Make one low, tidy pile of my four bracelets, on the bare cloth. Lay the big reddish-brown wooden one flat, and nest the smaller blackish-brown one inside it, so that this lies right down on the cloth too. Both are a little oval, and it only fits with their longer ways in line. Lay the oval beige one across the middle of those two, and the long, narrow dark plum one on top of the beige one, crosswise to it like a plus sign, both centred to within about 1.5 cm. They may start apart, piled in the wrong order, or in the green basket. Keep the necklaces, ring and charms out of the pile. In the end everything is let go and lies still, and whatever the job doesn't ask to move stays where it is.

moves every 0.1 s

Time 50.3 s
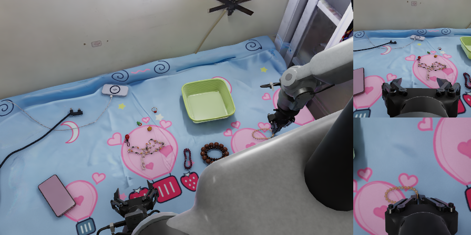C558 R591760395500600500599500512006e642608379 L467729334479557579596498527090e504660194

R500485500
R499467500
R499452500
R480450495501503501496
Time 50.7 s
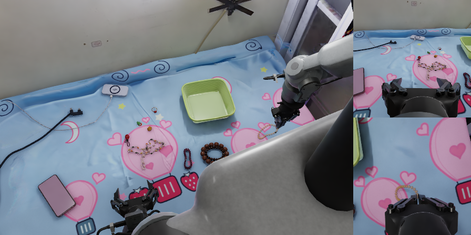C558 R591747394501600499599499512006e646604376 L467729334479557579596498527090e504660194

R464455489501505501496e508493494
R446475480501504501496e486505510
R438492476500504502496
R437503467498503501496
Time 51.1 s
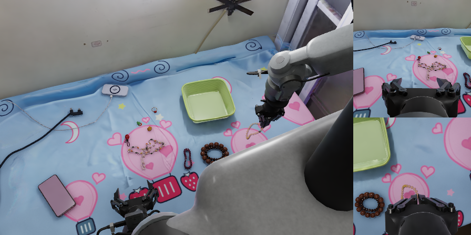C558 R571738387500600500600500502006e641605379 L467729334479557579596498527090e504660194

R437503470499503500496
R436504469500502500496e455533520
R436504469500502500496e457541515
R440505468498503501495
